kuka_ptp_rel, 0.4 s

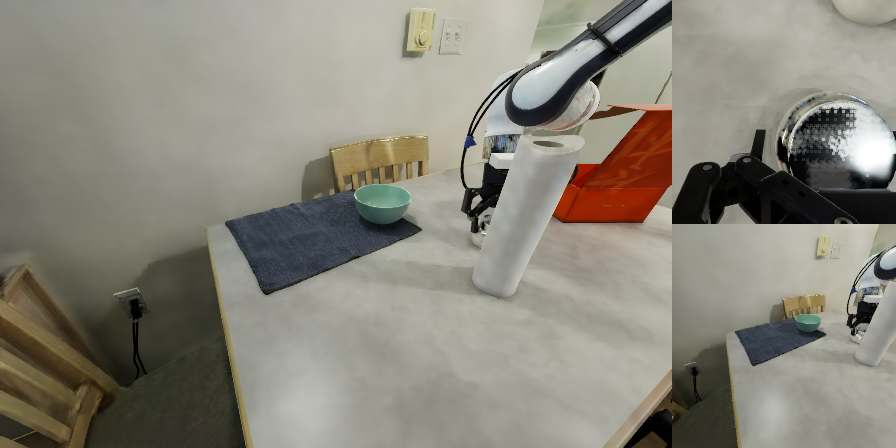R joints -29 43 30 -107 -11 127 38, 550 34 30, -30 20 -93, 57 82 -1, 88. Camera 257 599 373, 77 -39 -51, -47 -88 -2

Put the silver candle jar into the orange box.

PTP_REL {A1 0.11, A2 -0.14, A3 -0.11, A4 -0.11, A5 0.10, A6 0.15, A7 0.07}
GRIP(43.6)
